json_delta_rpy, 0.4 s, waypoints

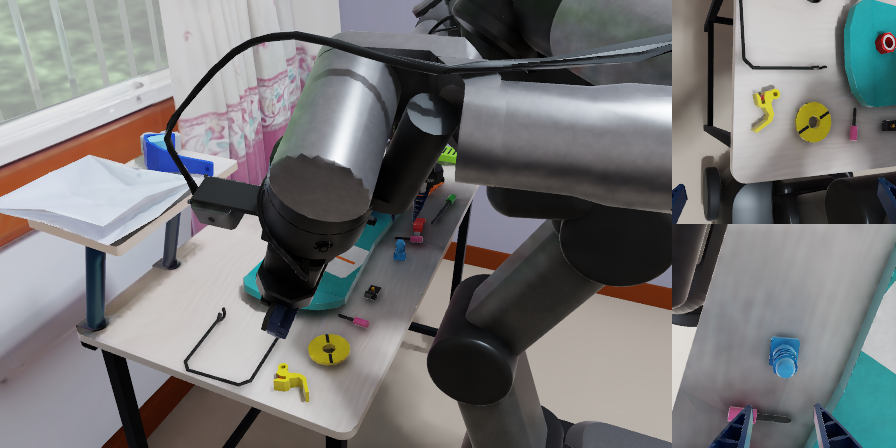R 192 -77 94, 1 2 -100, 92 39 2, 33. L 174 388 241, 39 -36 -85, 4 -92 40, 101. Camera -64 816 601, 35 -79 -50, -91 -41 0

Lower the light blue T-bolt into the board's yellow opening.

{"right": {"position": {"x": -3.2, "y": 7.3, "z": -10.0}, "rotation": {"roll": -0.9, "pitch": 0.8, "yaw": 3.1}, "grip": 0.32}, "left": {"position": {"x": 0.2, "y": 0.3, "z": -0.2}, "rotation": {"roll": -0.2, "pitch": 0.2, "yaw": -0.1}}}
